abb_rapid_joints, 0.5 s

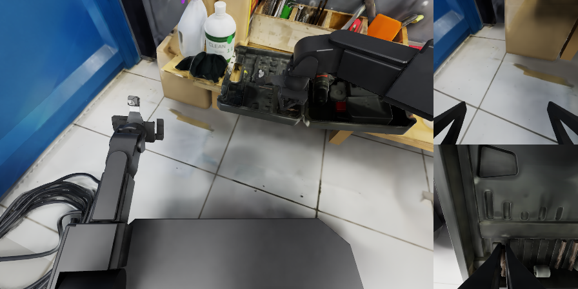R joints -64 30 79 -66 -62 42 75, 610 -179 27, -2 1 -100, 98 -21 -2, 5. L joints 6 -8 0 86 -1 -1 -34, 607 268 -38, 84 9 -53, 1 -99 -15, 99. Torso joints 320. Base. Camera 220 26 478, 50 0 -87, 0 -100 0
T_ROB_R: MoveAbsJ [-64.1,30.4,79.1,-66.0,-61.8,41.8,75.2], vmax, fine, tool0;
T_ROB_R: g_MoveTo 5.2;
T_ROB_L: MoveAbsJ [5.5,-7.8,0.4,86.2,-0.6,-0.7,-34.1], vmax, fine, tool0;
T_ROB_L: g_MoveTo 98.8;
Set_torso [320.0];
Set_base [0.0,0.0,0.0];

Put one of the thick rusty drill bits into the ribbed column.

T_ROB_R: MoveAbsJ [-66.3,30.5,83.9,-66.0,-62.0,41.0,71.8], vmax, fine, tool0;
T_ROB_R: g_MoveTo 0.0;
